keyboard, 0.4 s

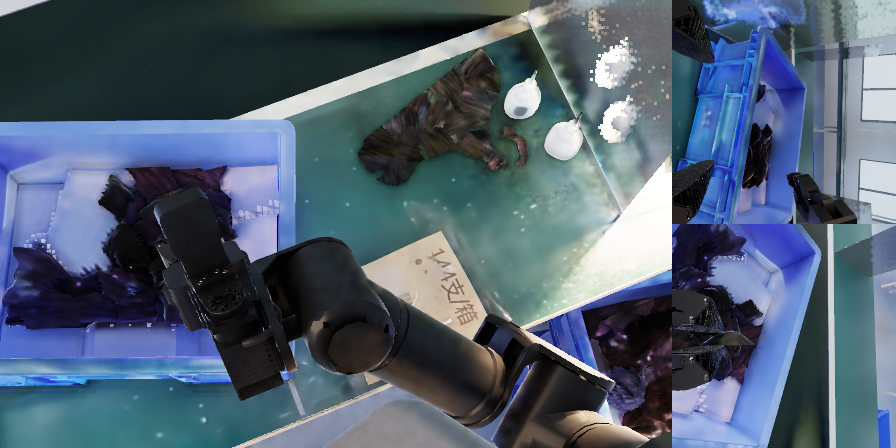R -174 901 303, -36 66 66, 90 5 44, 11. L -260 911 29, -24 29 93, 96 -3 26, 92. Camera 1101, 0 95 32, 100 0 0

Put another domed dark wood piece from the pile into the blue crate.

R> a32 f56 s1 k5 q2 l6 x11
